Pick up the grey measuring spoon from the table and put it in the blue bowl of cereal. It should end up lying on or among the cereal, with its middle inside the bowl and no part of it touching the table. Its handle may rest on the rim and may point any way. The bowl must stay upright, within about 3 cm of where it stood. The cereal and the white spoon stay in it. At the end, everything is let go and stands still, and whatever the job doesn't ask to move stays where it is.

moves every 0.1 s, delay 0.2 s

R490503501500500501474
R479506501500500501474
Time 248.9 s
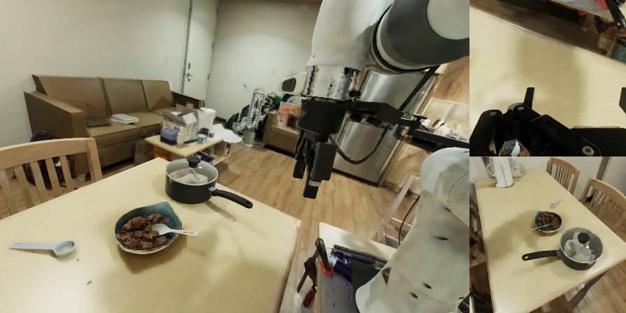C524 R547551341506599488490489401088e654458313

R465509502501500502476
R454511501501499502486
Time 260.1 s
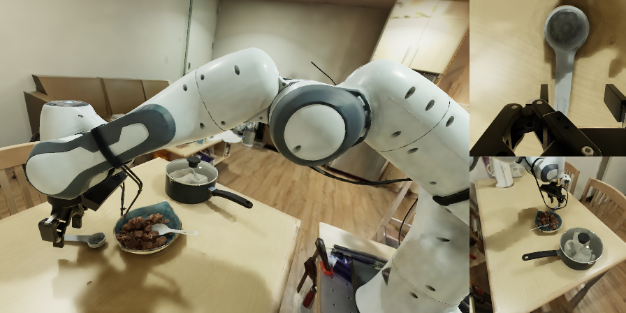C524 R417622354491600498503498400062e534514337

R513508509503500496500
R511508508503499496500
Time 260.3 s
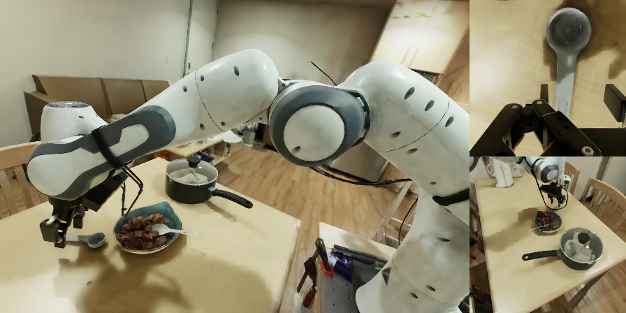C524 R418623355492600498503498400062e534514337

R510508507503499497500
R509508507502499497500
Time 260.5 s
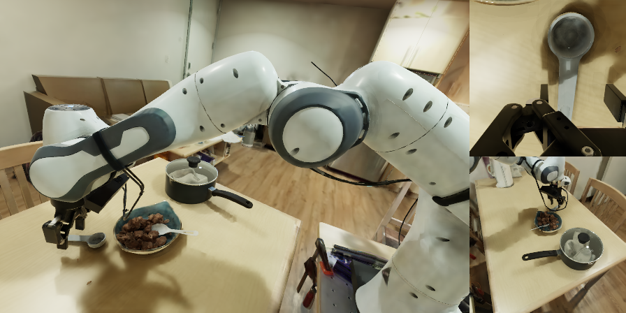C524 R419624355492600498503498400062e533515337

R507507507502500498500
R506504507503500498500
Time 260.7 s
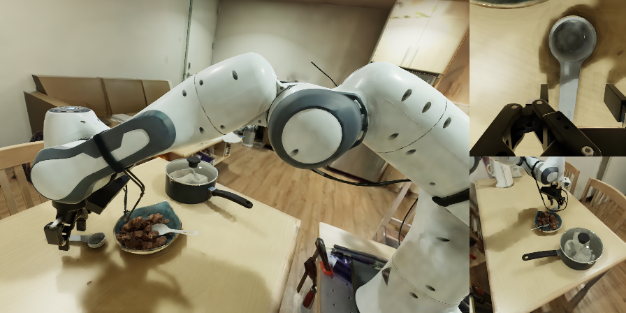C524 R419625355493600498503498400062e533515337

R505502506503500498500
R504500505503500498500
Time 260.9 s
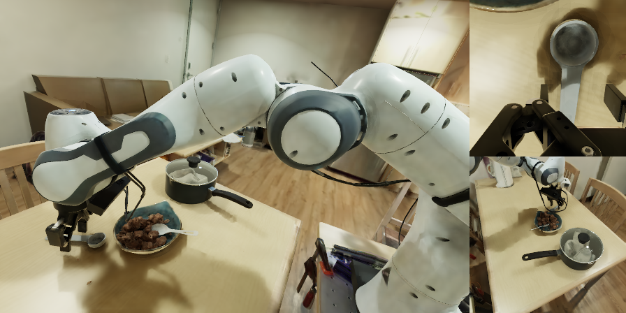C524 R420627356493600498503498400062e533516337

R504500505503500499500
R504500505503500499500
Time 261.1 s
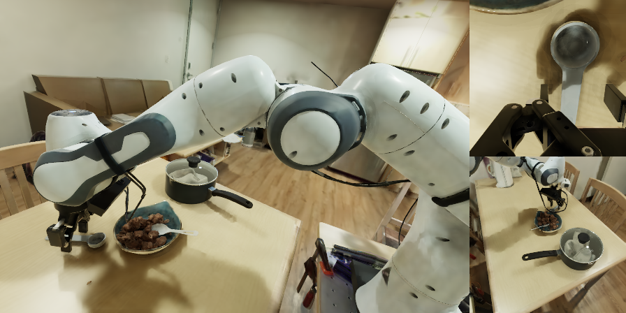C524 R420627356494600498503498400062e533516337

R504500505
R503500503
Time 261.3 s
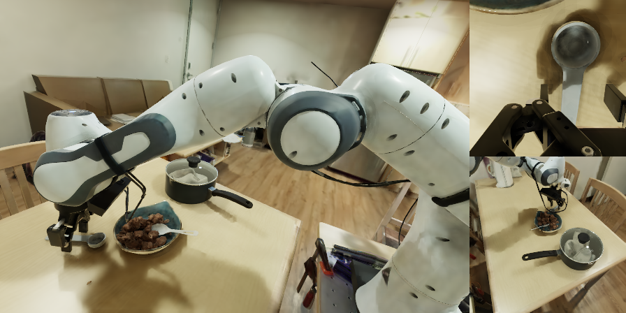C524 R420627356494600498504498400062e533516337

R503500501
R502500499
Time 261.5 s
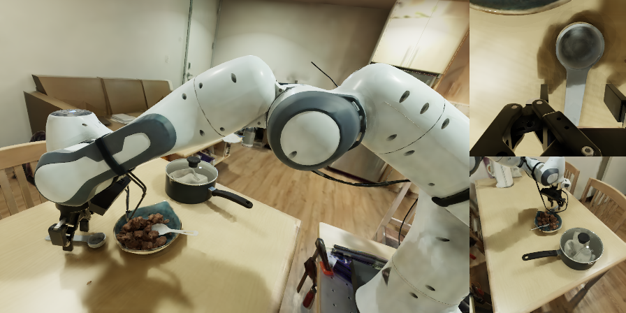C524 R421627357494600499504499400062e533516337

R502499498
R501499499
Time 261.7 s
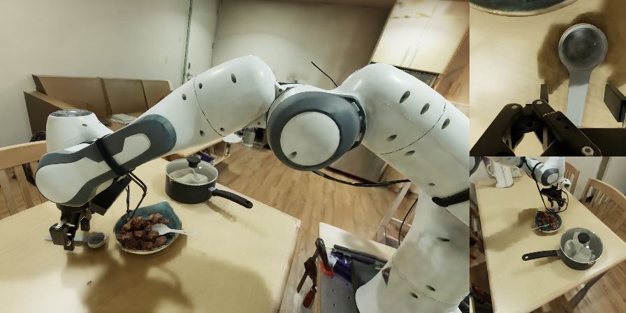C524 R421627357494600500504500400062e533516337

R501498500
R501498500
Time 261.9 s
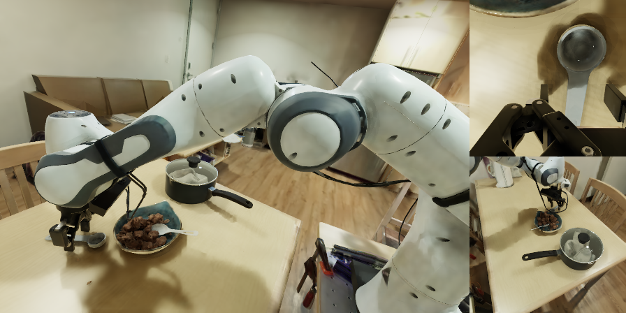C524 R421627357495600500504500400062e533516337

R501498500
R501498500
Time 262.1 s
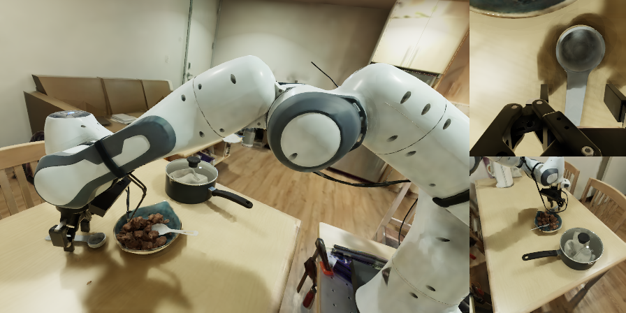C524 R421627357495600500504501400062e533516337

R500498500
hold
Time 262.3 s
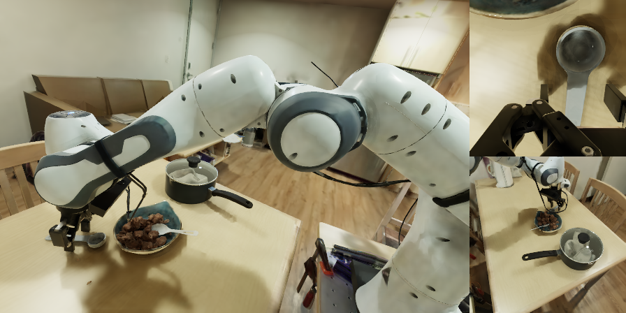C524 R421627357495600500503501400062e533516337

hold
hold
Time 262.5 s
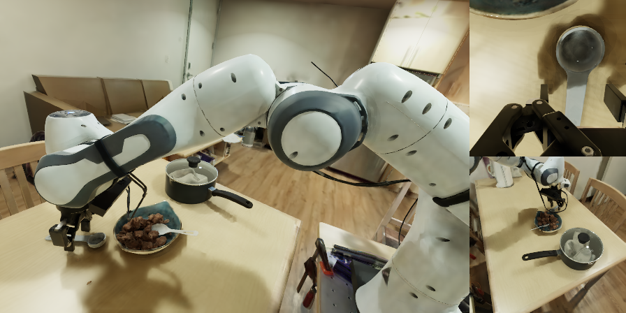C524 R421627357495600500503501400062e533515337

hold
hold
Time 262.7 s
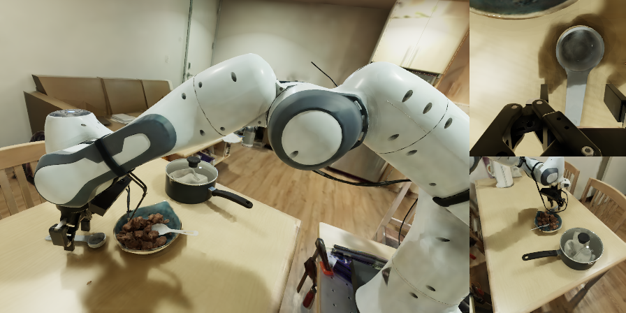C524 R421627357495600500503501400062e533515337

R500500500499500500460
R500500500499500500460
R500500500499500500460
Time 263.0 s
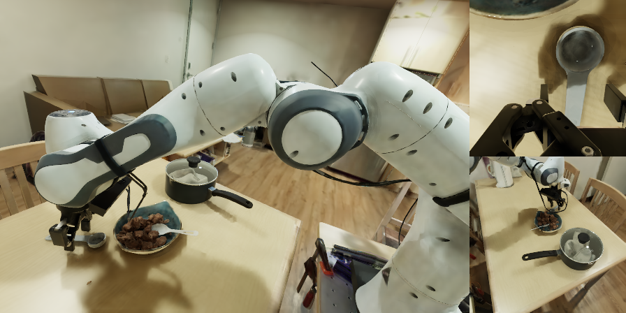C524 R421627357495600500503501400060e533515337

R500500500499500500460
R500500500499500500460
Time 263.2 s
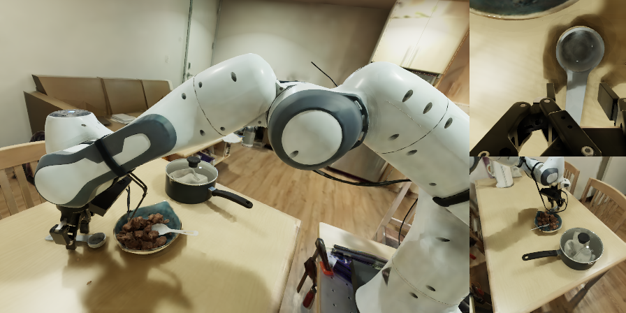C524 R421627357495600500503501400045e533515337

R500500500499500500469
R500500500499500500478
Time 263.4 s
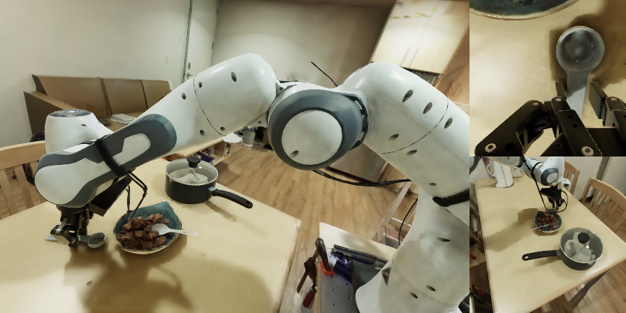C524 R421627357495600500503501400027e533515337

R500500499499500500482
R499500499499500500482
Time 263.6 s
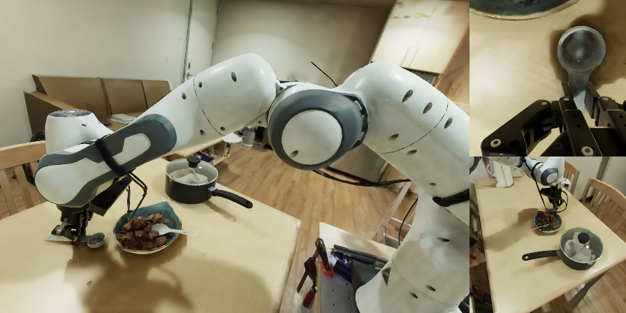C524 R421627357495600500503501400019e533515337

R499500498499499500482
R499500498
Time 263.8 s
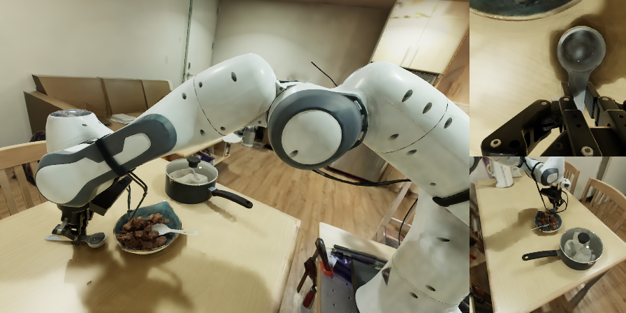C524 R421627358495600500503501400019e533515337

R499500498
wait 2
R500490499
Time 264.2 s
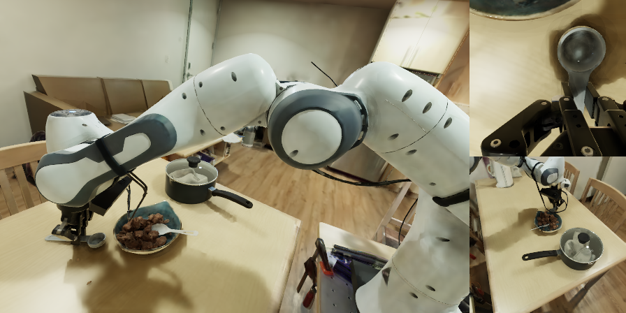C524 R421627357495600500503500400019e533515337

R500480500
R500461500
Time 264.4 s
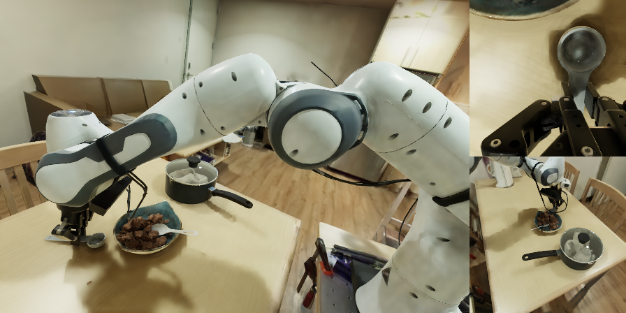C524 R421627357494600500503500400019e533515337

R502444500
R514434501
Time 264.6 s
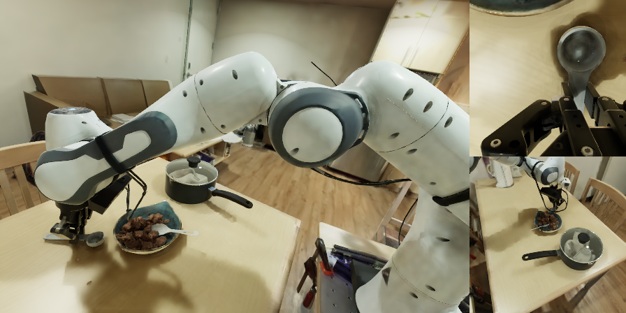C524 R420624357494600500503500400019e534514337

R525430503
R541447506500504498490
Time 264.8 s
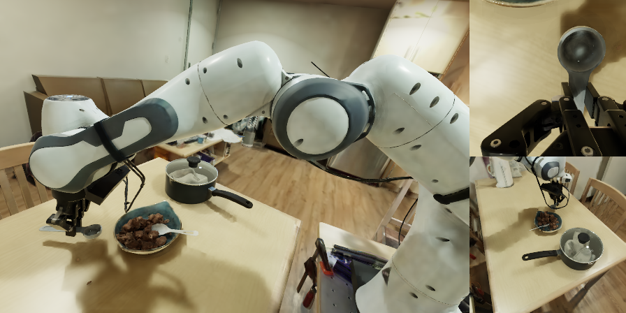C524 R419617357493600500503500400019e534510337

R554466508500509499490
R560482508500513499490
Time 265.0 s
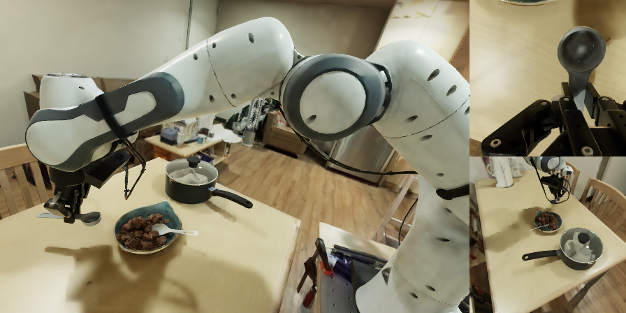C524 R420607358492600500503500400019e537502337

R563494510501517501490
R563498511501519502490
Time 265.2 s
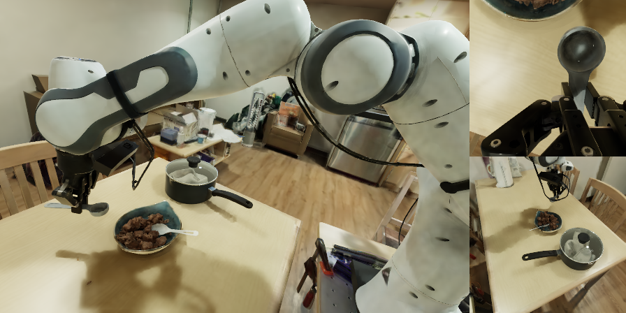C524 R425601359493600500501500400019e540493337

R559498510501519503490
R559498511501520504490
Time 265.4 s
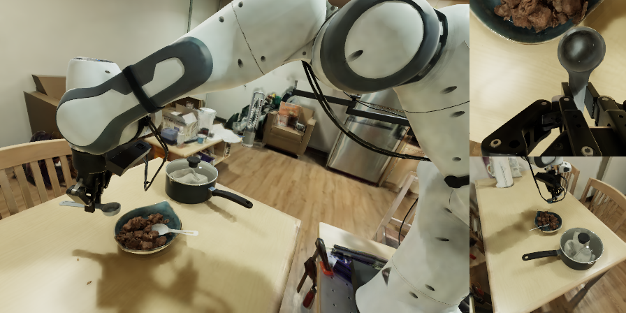C524 R435601361492600501492500400019e545485337

R558499511502521504490
R555499511502520504490
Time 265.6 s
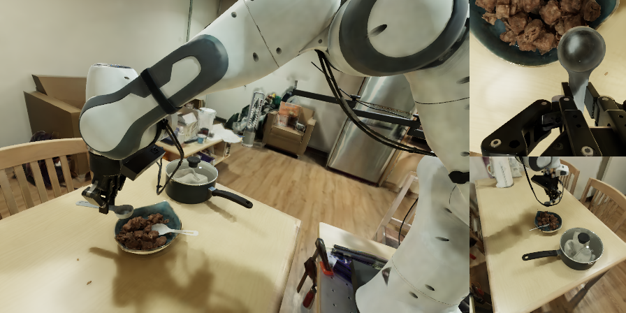C524 R440601362492600501486500401019e548480336

R548509509502518504490
R538516507501515504490
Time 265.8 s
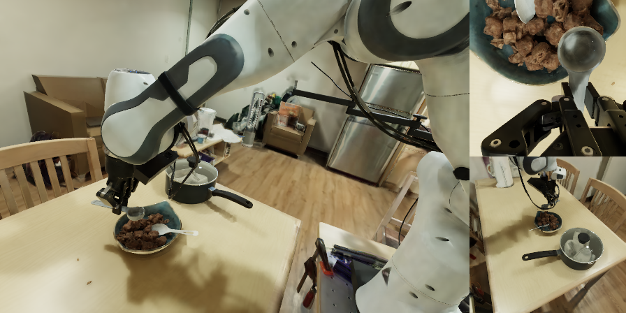C524 R448602364491600502477500403019e551476336

R529520505501512503490
R520517505501510503490
